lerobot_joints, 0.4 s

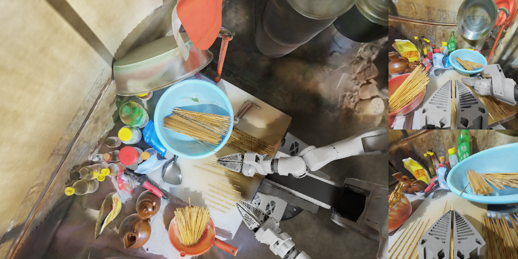R joints -81 -13 -35 -120 36 -35 -36, 508 61 57, 79 30 -53, 19 -95 -25, 3. L joints 134 38 -25 -160 -49 31 12, 384 184 204, 83 -30 -46, -30 -95 8, 11. Camera 640 61 1379, 3 -6 -100, -92 -40 0
{"right_j1.pos": -80.7, "right_j2.pos": -12.7, "right_j3.pos": -35.0, "right_j4.pos": -119.7, "right_j5.pos": 36.4, "right_j6.pos": -35.3, "right_j7.pos": -36.3, "right_grip.pos": 2, "left_j1.pos": 134.3, "left_j2.pos": 37.8, "left_j3.pos": -25.3, "left_j4.pos": -160.1, "left_j5.pos": -49.1, "left_j6.pos": 31.1, "left_j7.pos": 11.8, "left_grip.pos": 9}

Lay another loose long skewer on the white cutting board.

{"right_j1.pos": -80.9, "right_j2.pos": -13.1, "right_j3.pos": -35.9, "right_j4.pos": -116.4, "right_j5.pos": 35.0, "right_j6.pos": -31.9, "right_j7.pos": -34.5, "right_grip.pos": 0, "left_j1.pos": 134.3, "left_j2.pos": 37.8, "left_j3.pos": -25.3, "left_j4.pos": -160.1, "left_j5.pos": -49.1, "left_j6.pos": 31.1, "left_j7.pos": 11.8, "left_grip.pos": 10}
